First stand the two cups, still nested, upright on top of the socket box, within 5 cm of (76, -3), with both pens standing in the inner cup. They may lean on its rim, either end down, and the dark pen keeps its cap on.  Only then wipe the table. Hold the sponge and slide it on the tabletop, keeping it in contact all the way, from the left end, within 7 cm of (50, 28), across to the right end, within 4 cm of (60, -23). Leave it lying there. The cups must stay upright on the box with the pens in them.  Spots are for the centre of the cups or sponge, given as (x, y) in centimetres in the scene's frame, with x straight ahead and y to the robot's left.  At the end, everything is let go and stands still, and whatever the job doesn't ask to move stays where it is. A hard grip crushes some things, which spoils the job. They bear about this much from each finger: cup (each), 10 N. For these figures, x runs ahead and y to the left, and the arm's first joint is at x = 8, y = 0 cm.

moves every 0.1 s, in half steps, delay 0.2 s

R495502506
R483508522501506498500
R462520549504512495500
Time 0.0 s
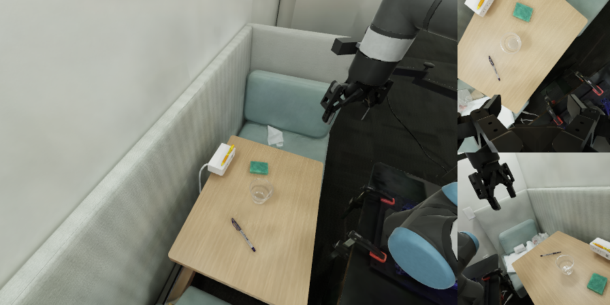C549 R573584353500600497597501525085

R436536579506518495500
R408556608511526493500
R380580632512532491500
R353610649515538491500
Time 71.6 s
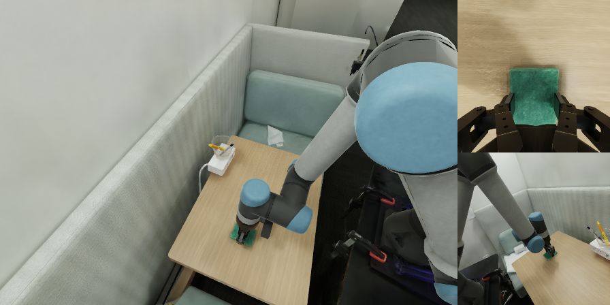C549 R525700329500600499464499407047

R519500548
R519500548
R520500549
R519502548
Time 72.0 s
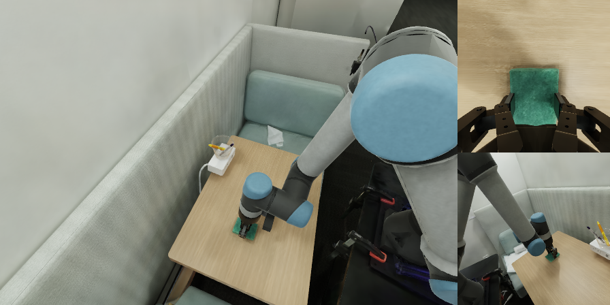C549 R527700334500600499464499407047

R519502548
R519502548
R519502548
R520500546
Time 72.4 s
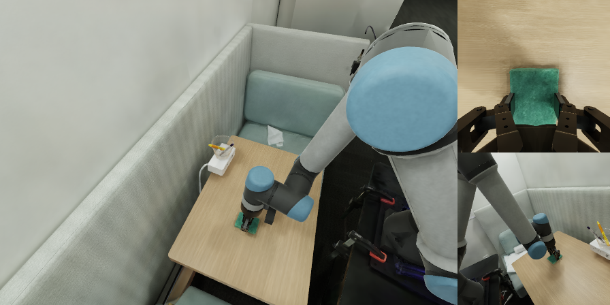C549 R529700339500600499464499407047

R520500546
R520500546
R520500549
R519502548
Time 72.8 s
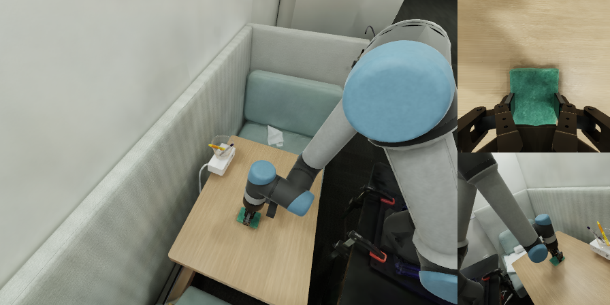C549 R531700345500600499464499407047

R519502548
R519502548
R520502546
R520502546
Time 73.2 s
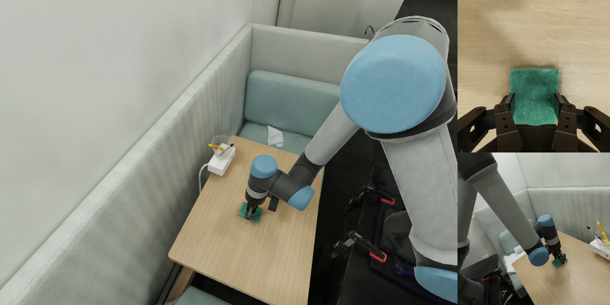C549 R533700350500600499464499407047

R520502549
R520502546
R519502548
R519502548
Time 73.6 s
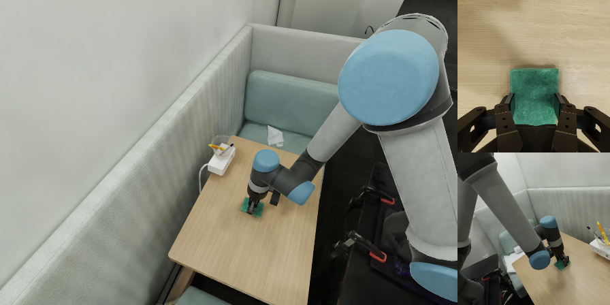C549 R535700356500600499464499407047

R519502548
R519502548
R519502548
R519502548
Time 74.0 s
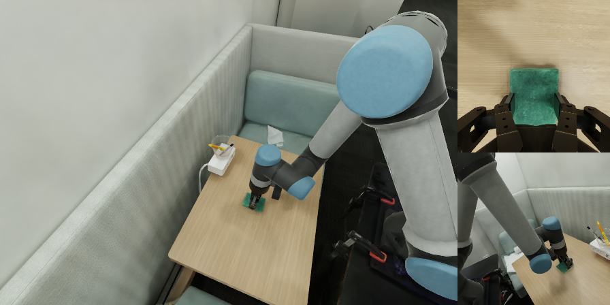C549 R537700361500600500464499407047

R519502548
R519502548
R520502549
R520502549
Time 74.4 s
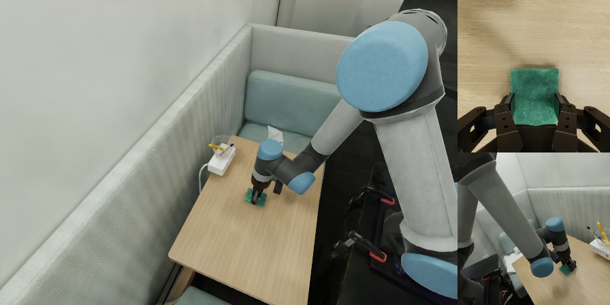C549 R539700367500600500464499407047

R520504549
R519504548
R519504548
R520504546
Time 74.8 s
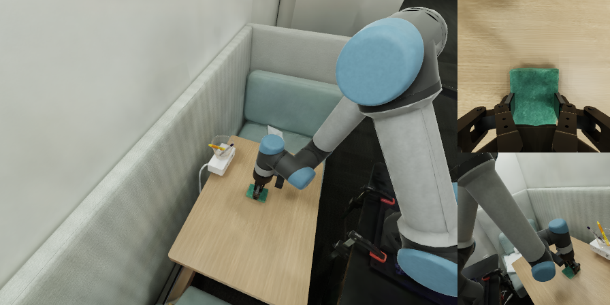C549 R542700372499600500464500407047

R520504546
R520506546
R522506547
R520506546
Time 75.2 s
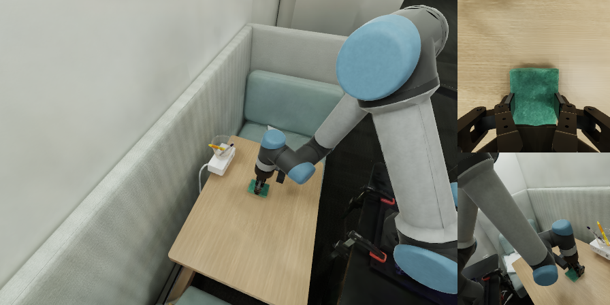C549 R543699378499600500464500407047

R521506544
R521508544
R523508546
R521508544
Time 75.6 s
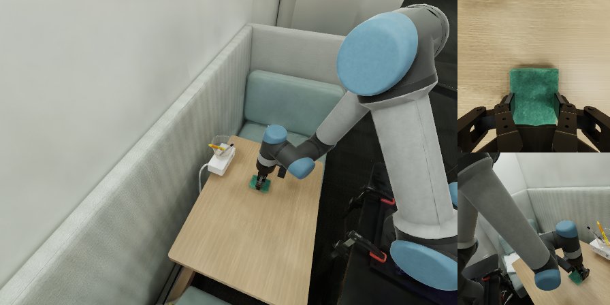C549 R545699383499600500464500407047

R521508544
R521508544
R521508544
R523508546
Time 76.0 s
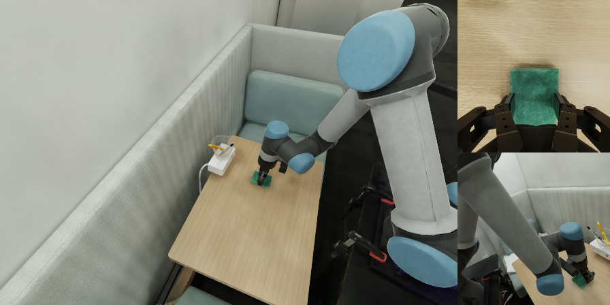C549 R548699389499600500464500407047

R523508546
R521508544
R521508544
R521508544
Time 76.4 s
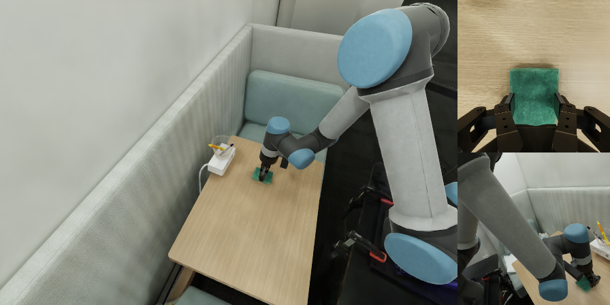C549 R550699395499600500464500407047

R521508544
R521508544
R521508544
R521508544
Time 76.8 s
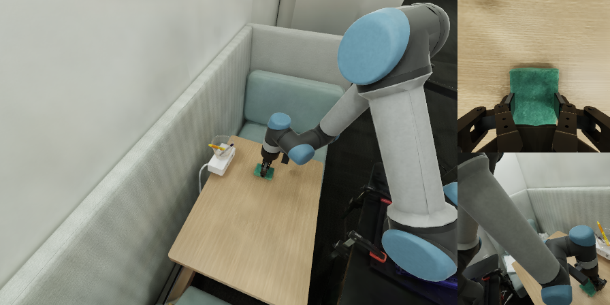C549 R552699400499600500464500407047

R523508546
R521508544
R521508544
R521508544
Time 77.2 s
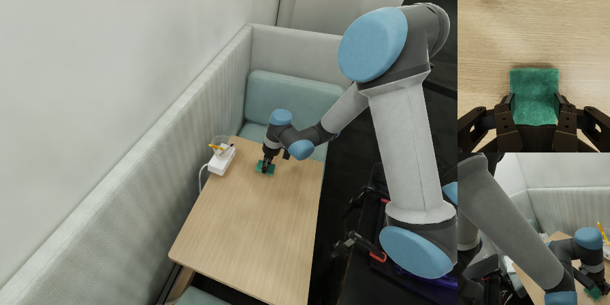C549 R554699406499600500464500407047

R521508544
R522508543
R518508532
R517508531
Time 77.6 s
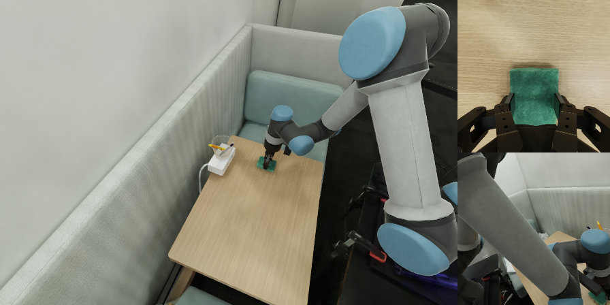C549 R556699411499600500464500407047

R516508528
R515508527
R515510527
R515510527
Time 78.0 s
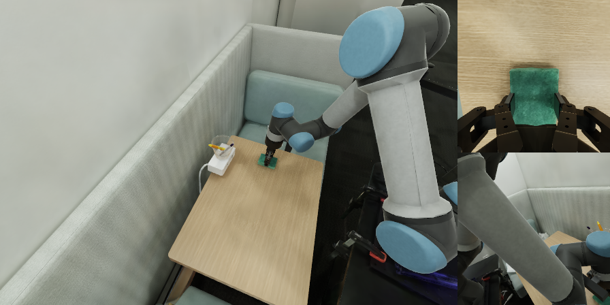C549 R557699415499600500464500407047

R514510524
R514508521
R512508520
R512508517
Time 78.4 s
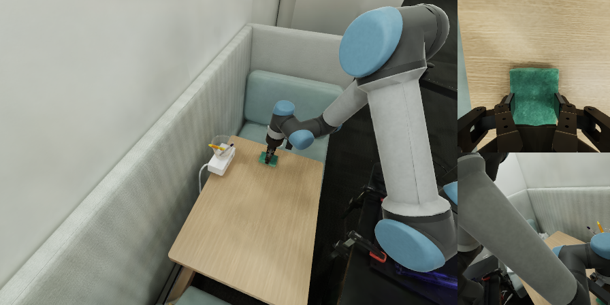C549 R559699418499600500464500407047

R511508516
R509510515
R510510513
R509510512
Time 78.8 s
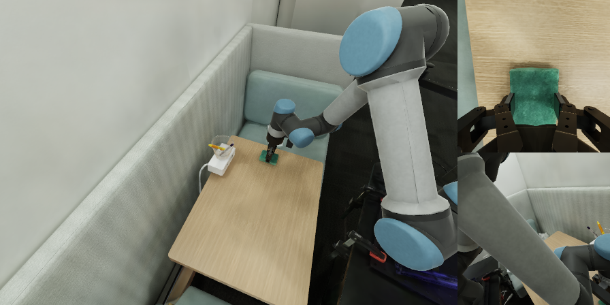C549 R560699420499600500464500407047

R510508510
R508508509
R508508509
R507508508
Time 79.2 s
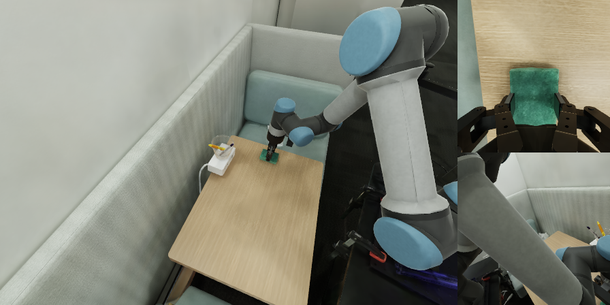C549 R560699422499600500464500407047

R508510506
R508510506
R508510506
R508508506
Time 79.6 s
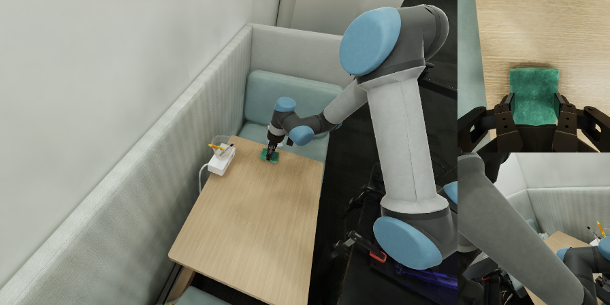C549 R561699423499600500464500407047

R508508506
R508508506
R508508506
R508510506
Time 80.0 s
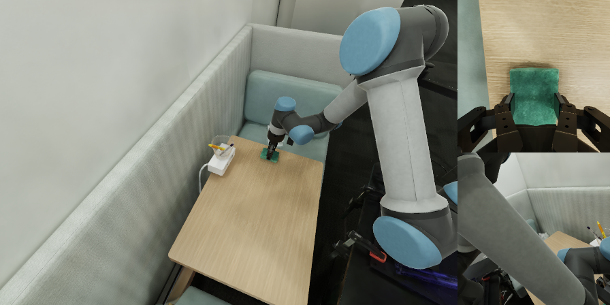C549 R561699424499600500464500407047

R506510505
R505510504
R504508501
R503508500
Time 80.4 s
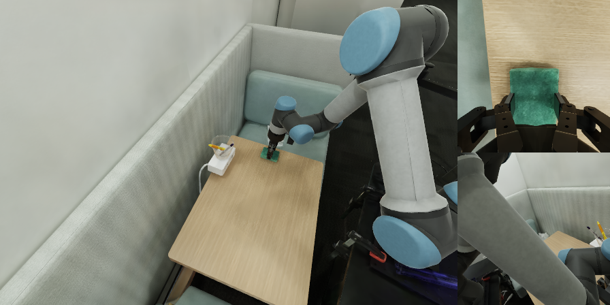C549 R561699425499600500464500407047

R504508498
R504508498
R504508498
R504506498
R503504500
hold
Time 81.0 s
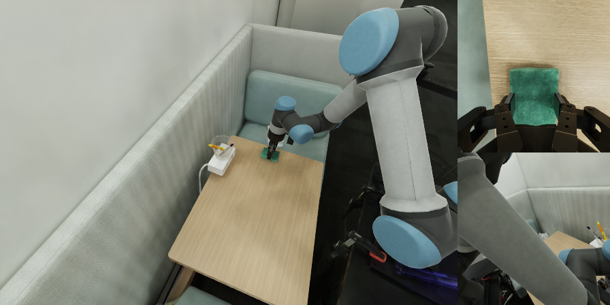C549 R562700425500600500464500407047

hold
hold
hold
R500500500502500501538
R498500499502500501538
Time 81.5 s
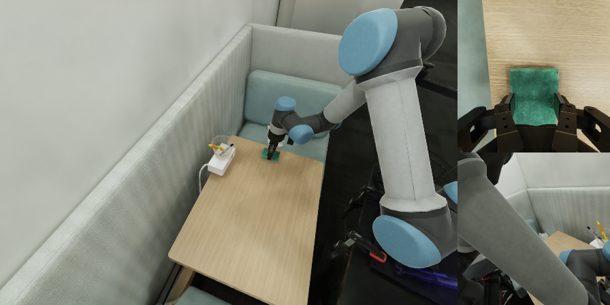C549 R562700425500600499464499407047

R498500499502500501538
R498500499500500500538
R498500499500500500537
R498500499500500500522
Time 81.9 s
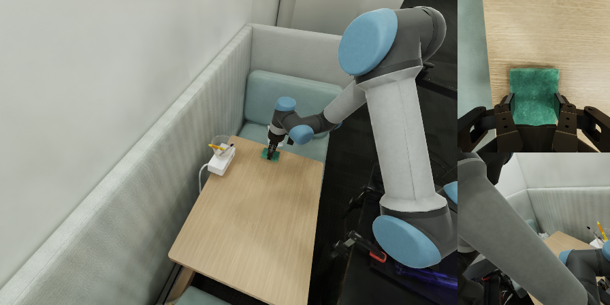C549 R562700425500600500464500407062

R498500499500500500507
hold
hold
hold
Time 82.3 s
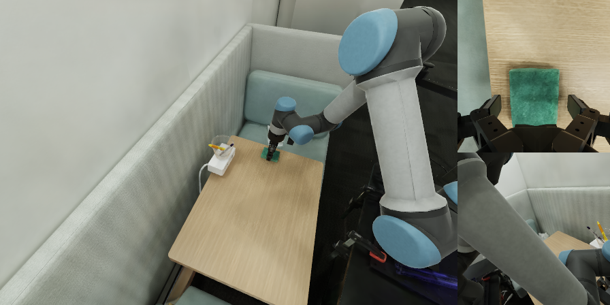C549 R562700425500600500464500407085

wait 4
R500490500
R500480500
R500470500
R502460501
R500456503
R500452503
R500452503
R499450504
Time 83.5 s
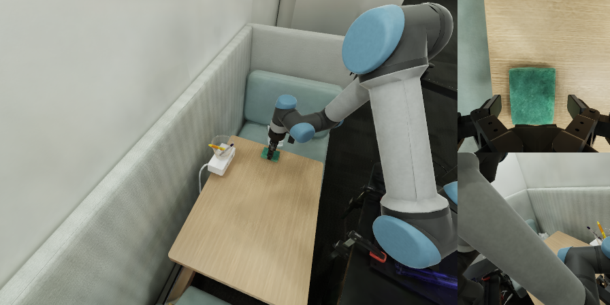C549 R562696424500600499464499407084

R499450504
R499450504
R500460503
R500470503
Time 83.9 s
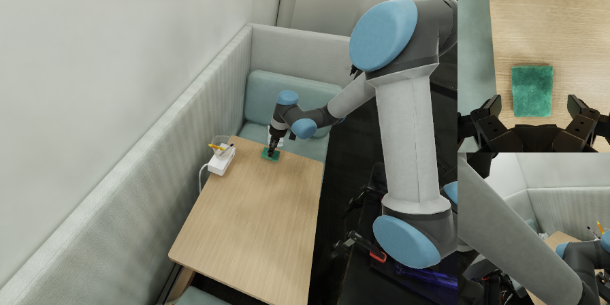C549 R562691424500600499464499407084

R500480503
R500486503
R499490504
R500492503
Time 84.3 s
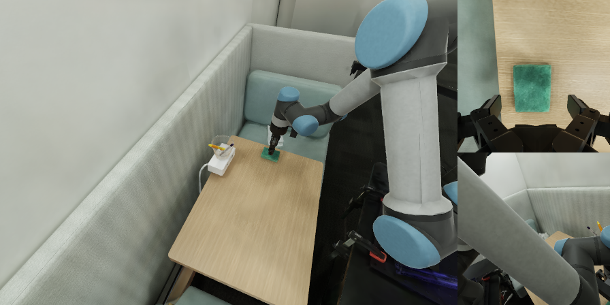C549 R562689424500600500464500407084

R500494503
hold
hold
hold
